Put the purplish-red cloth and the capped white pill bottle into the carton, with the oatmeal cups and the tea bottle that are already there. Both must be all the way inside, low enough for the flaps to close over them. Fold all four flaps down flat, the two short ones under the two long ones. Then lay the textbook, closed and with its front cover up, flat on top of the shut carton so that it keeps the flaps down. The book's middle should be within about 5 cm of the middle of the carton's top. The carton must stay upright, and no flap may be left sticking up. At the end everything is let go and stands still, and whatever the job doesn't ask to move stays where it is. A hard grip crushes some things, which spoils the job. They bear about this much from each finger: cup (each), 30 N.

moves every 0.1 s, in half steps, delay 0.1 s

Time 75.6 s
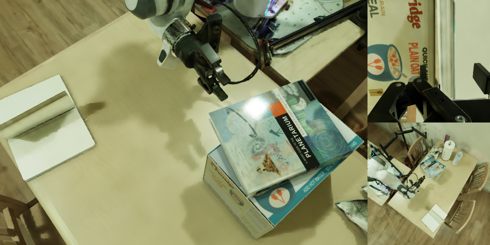C563 R525658354554497416498400502062e526555455

hold
hold
hold
hold
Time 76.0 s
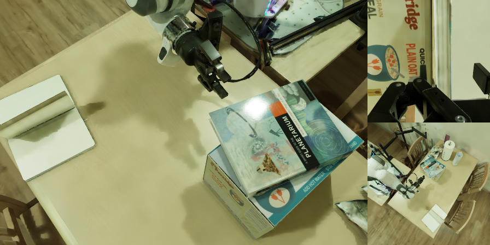C563 R525657355554497416498400502062e528554455

hold
hold
hold
hold
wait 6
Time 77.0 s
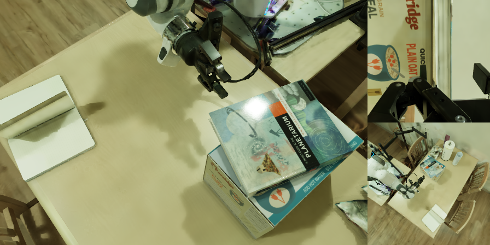C563 R525657355554497416499400502062e527554455

hold
hold
R498498498
R498498498
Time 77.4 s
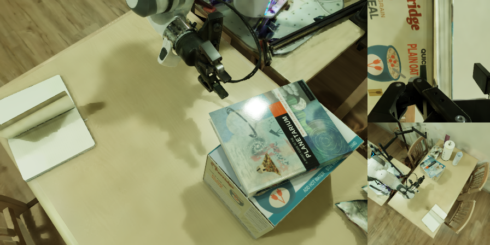C563 R525657355554497416498400502062e527554455

R498498498
hold
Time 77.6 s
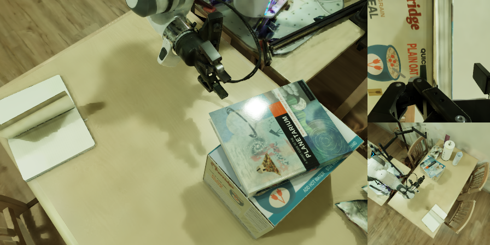C563 R525657355554497416499400502062e527554455

done
